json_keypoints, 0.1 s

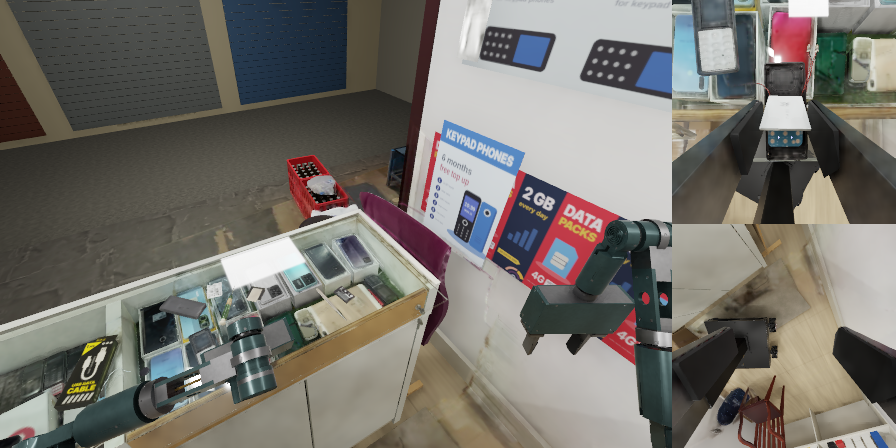R 469 -430 102, -2 -2 -100, -1 -100 2, 80. L 466 178 54, 36 19 -91, 48 -88 1, 34. Base. Camera 103 -2 688, 80 1 -60, 0 -100 0
{"right": {"points": [470.8, -427.7, 222.3, 469.0, -380.1, 101.3, 468.3, -480.1, 103.4]}, "left": {"points": [421.8, 154.9, 163.4, 478.5, 154.7, 54.2, 452.5, 201.8, 53.9]}, "base": [0.0, 0.0, 0.000]}

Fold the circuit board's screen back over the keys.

{"right": {"points": [471.0, -427.5, 222.2, 469.1, -379.9, 101.2, 468.4, -479.9, 103.2]}, "left": {"points": [396.4, 140.9, 149.4, 468.2, 152.5, 51.1, 445.7, 193.9, 50.8]}, "base": [0.0, 0.0, 0.001]}
